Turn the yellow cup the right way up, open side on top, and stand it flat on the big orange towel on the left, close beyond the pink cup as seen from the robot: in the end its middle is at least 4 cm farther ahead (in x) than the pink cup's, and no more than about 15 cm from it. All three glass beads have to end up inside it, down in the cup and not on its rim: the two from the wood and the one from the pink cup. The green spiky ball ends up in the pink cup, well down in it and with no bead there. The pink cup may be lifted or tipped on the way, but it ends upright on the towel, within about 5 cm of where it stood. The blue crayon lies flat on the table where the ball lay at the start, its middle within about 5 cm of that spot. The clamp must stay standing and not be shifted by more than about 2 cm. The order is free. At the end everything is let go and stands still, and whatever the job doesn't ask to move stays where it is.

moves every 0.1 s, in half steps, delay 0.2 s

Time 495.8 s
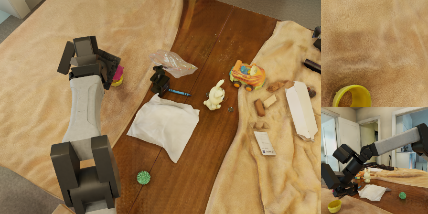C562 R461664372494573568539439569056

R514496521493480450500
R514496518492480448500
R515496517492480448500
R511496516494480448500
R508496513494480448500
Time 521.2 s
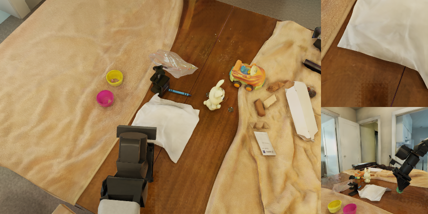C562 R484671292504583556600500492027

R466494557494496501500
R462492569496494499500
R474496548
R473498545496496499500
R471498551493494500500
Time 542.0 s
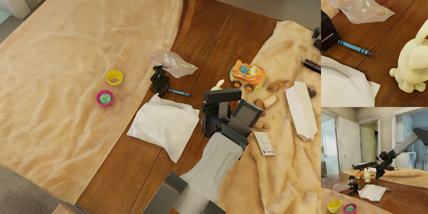C562 R532673329481563575598510517016

R450414532514504485500
R452414536515504487500
R450414540515506487500
R442414544514506485500
R451414538515504487500
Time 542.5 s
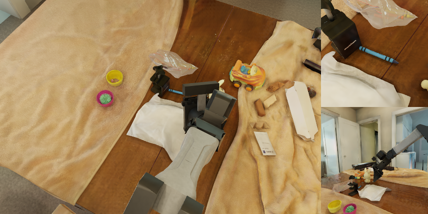C562 R520672332482566573598509516016

R453412542517504488500
R450412545517506488500
R444410553517506488500
R454408550518504489500
R455402559521504489500
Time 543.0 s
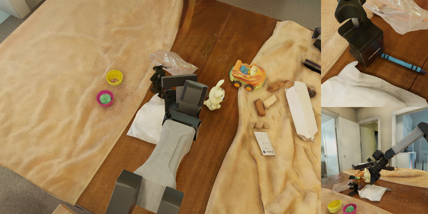C562 R508673336484570570599508515016

R455402566520504490500
R448404571520506490500
R454416563519504492500
R453432562515504494500
R452438564512506494500
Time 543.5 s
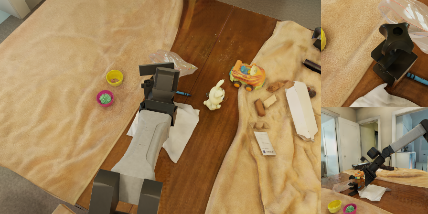C562 R492668344486570570599505515016

R444434573512506494500
R453428565515504494500
R452424569518504496500
R453426572515504497500
R444428580515506497500
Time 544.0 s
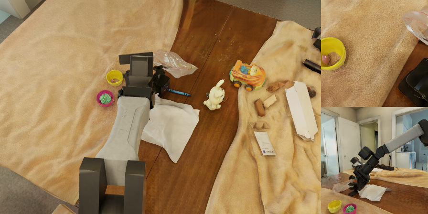C562 R480669351488573567599504514016

R451430568517504498500
R446428567517504498500
R446426572515504497500
R441424584517506498500
R452426566518504499500
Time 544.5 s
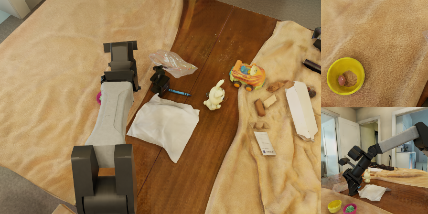C562 R471669359489575565599503513016

R455434559518502499500
R459442557516502499500
R468456561520502500500
R470470555524502501500
R480466540523500500500
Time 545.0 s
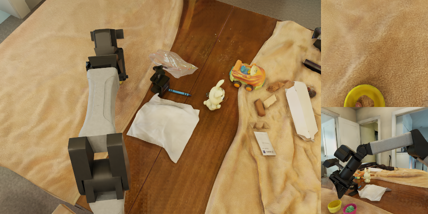C562 R461669370492577564599501511016

R489464527517500501500
R495472516514500501500
R495482514513500500500
R496484509510500500500
R494466511513498500500
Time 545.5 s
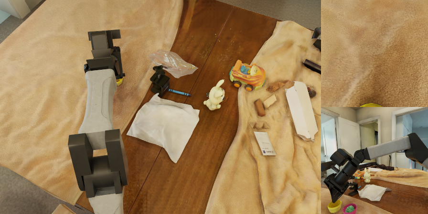C562 R458672375492573568599501510016

R493460515513498500500
R493462512513498500500
R496460512510498500500
R500464507508496499500
R501464506506496499500
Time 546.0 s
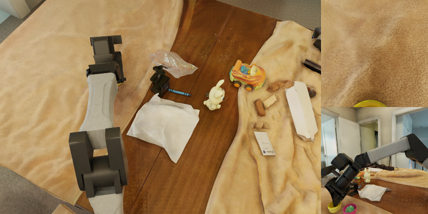C562 R458678374493573568600501510016

R501464506506494499500
R498462506507496500500
R496458512510494500500
R496458512510496500500
R496458512510496500500
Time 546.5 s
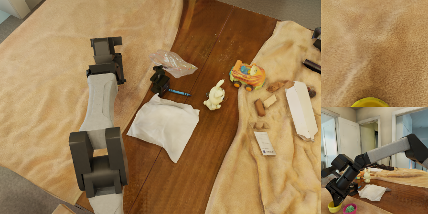C562 R459678373493575566600501510016

R496458512510494500500
R496460512510496500500
R496460512510496500500
R494462511510496500500
R497462510509498502500
R498464509509498502500
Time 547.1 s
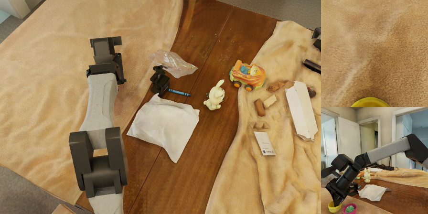C562 R459678373493575566599500511016

R497464508509500502500
R497466508507500500500
R499470504
R500480503
R502492501
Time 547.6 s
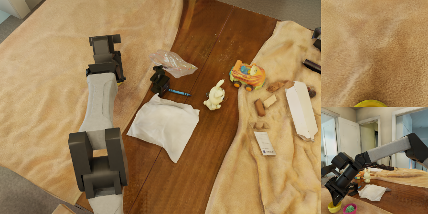C562 R458676374492573568599500512016

hold
hold
hold
R500502500500500500514
R500502500500500500508
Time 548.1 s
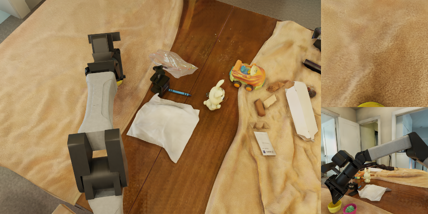C562 R458674374492572569599500512016

hold
R500502500500500500495
R500502500500500500505
R500502500
hold
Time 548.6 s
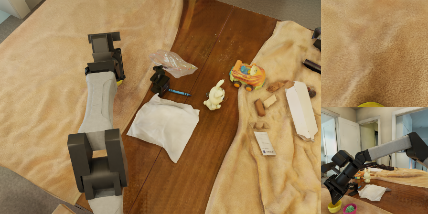C562 R458674374492572569599500512026

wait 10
R501504498
hold
R501504498
R500504497
R500504497
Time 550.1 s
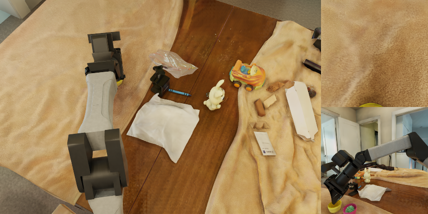C562 R458674375492571570599500512024

R500504497
R500504497
R500504497
R501504498
R501504498
R500504497
R500504497
R500504497
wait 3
R500474500
R500448500
R503424502
R505402516512500501500
R520408497509496502500
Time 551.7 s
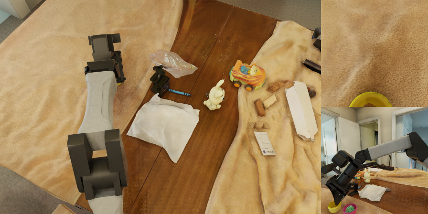C562 R459673372492575565599500512024

R533414483509494502500
R557412458509490502500
R577416435504488501500
R579434439503486500500
R572452449500484500500
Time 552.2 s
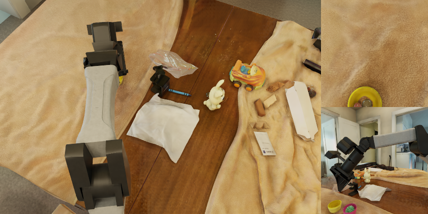C562 R464658367490574567599500514024

R560472450497484500500
R561490453494482501500
R565496457496484499500
R570494460497484500500
R574500466500484500505
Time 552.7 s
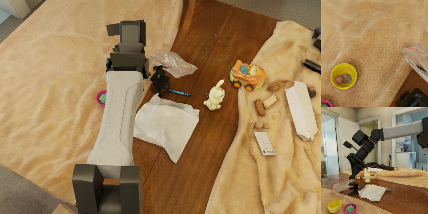C562 R478648356486573566598501520024

R574508469500482500505
R565514474500484500500
R562528482497484500500
R558540486497482500500
R550544493499484502500
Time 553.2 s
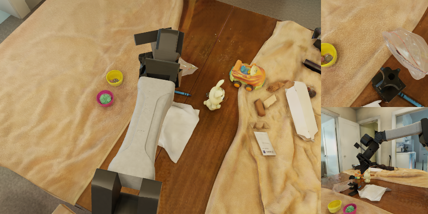C562 R496649349482575564597501526029

R550566500496484502500
R546586505493484502500
R543598510490486503500
R536594509490488503500
R530580510493490502500
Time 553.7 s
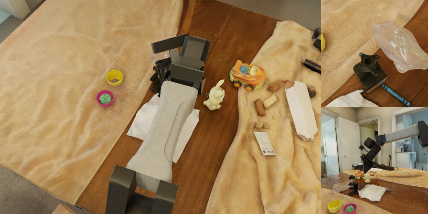C562 R507653347478574564594499533029

R526564512496492502500
R523558510496494502500
R523558510495494504500
R520554510495496504500
R520552510495496504500
